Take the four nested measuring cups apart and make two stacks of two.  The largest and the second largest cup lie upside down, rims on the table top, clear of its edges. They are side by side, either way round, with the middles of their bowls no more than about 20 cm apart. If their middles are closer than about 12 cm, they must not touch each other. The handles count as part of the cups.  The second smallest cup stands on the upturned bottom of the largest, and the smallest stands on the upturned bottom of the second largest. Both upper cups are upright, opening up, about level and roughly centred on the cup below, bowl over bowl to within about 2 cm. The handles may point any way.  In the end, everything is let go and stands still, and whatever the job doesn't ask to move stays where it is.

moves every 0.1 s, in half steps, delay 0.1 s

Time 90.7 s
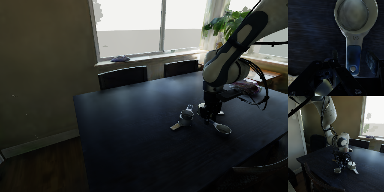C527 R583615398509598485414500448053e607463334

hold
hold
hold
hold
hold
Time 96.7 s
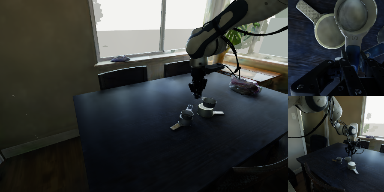C527 R575594430511598485419500441024e606476339

R511520549
R507532543501498502490
R505538533
R502540527
R504536524
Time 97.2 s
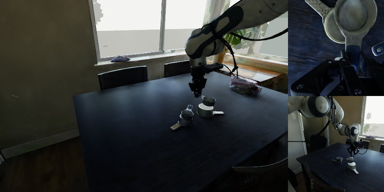C527 R577597435512598485420501440024e606483341

R503532523
R505528522
R505526522
R506526521
R505522517
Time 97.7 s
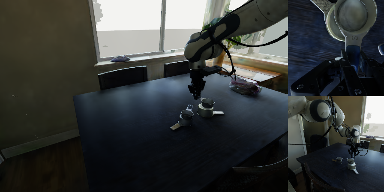C527 R577601437512598485420501440024e606488342

R504518516
R505514511
R504510509
R504508509
R504508509
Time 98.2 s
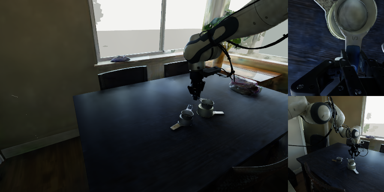C527 R577602438512598486420501440024e606490343

R503508507
R502508504
R498506501
R496502500
R496500500
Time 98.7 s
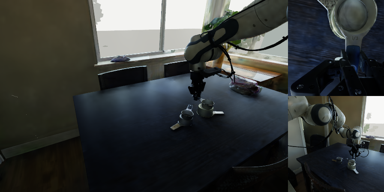C527 R578603439511598486420500440024e606492343

hold
hold
hold
hold
R502500499500500500540
R502500499500500500540
